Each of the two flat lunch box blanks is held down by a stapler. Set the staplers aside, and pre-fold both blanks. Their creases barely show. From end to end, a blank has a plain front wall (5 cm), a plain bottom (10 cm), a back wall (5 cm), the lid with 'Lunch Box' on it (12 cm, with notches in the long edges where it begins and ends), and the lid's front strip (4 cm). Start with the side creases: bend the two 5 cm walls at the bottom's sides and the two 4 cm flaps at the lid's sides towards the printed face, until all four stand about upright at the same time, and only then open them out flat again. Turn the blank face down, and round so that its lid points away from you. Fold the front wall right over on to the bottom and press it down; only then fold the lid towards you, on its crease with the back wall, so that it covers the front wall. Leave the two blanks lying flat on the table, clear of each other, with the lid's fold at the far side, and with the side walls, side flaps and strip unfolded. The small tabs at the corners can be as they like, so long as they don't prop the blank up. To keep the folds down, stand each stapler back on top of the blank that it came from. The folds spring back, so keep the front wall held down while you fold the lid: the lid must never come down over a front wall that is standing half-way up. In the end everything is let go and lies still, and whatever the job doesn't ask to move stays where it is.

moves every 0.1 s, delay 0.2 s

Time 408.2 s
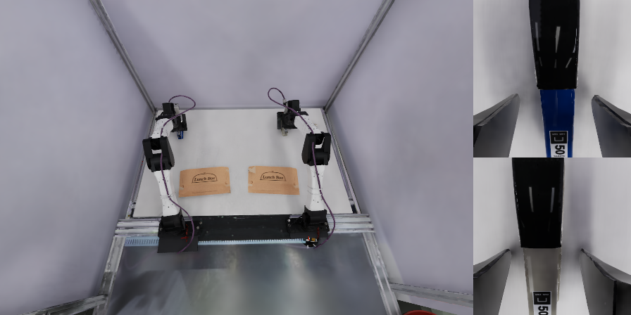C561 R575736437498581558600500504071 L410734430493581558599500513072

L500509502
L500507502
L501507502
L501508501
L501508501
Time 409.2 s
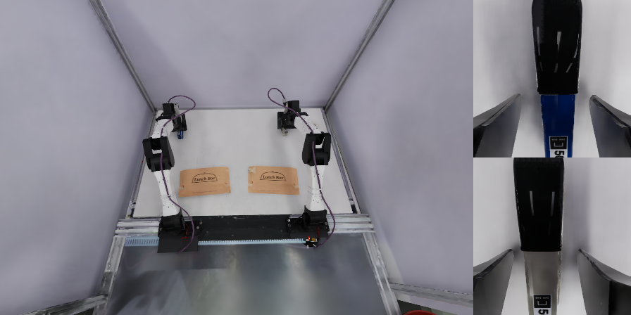C561 R575736438497580560600500504066 L410734431492580560599499514067

L501508498
L501508498
L501507499
L501505499
L500502500
hold
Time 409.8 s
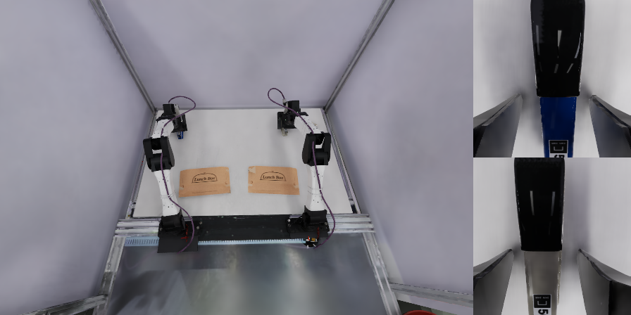C561 R575736437497580560600500505066 L410735431492580559599499515067

hold
R499500499500499500460 L500501500500501500460
R499500499500499500460 L500501500500501500460
R499500499500500500460 L501501499500501500460
R499500500500500500464 L501501499499501500465
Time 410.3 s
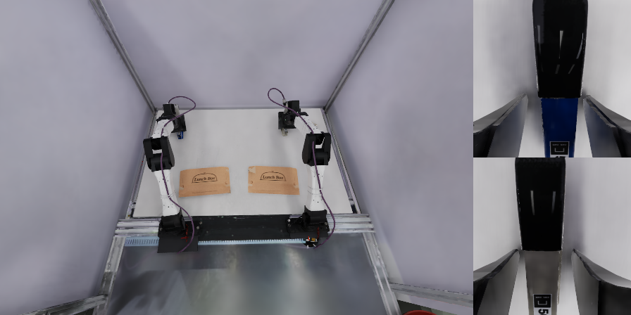C561 R575736437497580560600500505045 L409736431491580559599500515046

R500500500500501500464 L501501499499501500465
R500500500500500500464 L501501499499501500465
R500484504502500500490 L500484503501501500490
R500468508504500500490 L500467507503501500490
R500452511506500500490 L499451510505501501490
R499437516508501500490 L498436514508500501490
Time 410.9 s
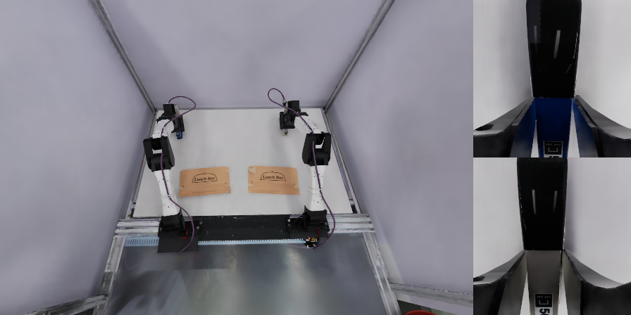C561 R575736437496580560600500506036 L409735431491580559599500515036

R497429514511499500490 L503433508510502501490
R494424513515498501490 L508437498510504501490
R491436498515496501490 L516451479508507501490
R487444485515494501490 L523452469508509501490
R485452478515492501490 L526448470512511501490
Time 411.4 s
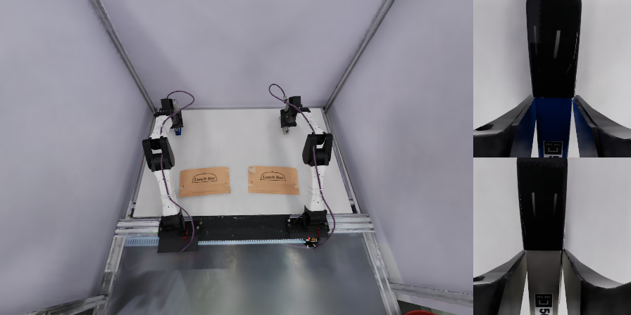C561 R575729435496583556600500506036 L409728433491580560599500515036

R487455497517494501490 L519443491516509501490
R487457504519493501490 L517446495518509501490
R487458504520493501490 L517453492517509500490
R487461492519492501490 L521461479514510500490
R488460500518494501490 L518460487513508500490
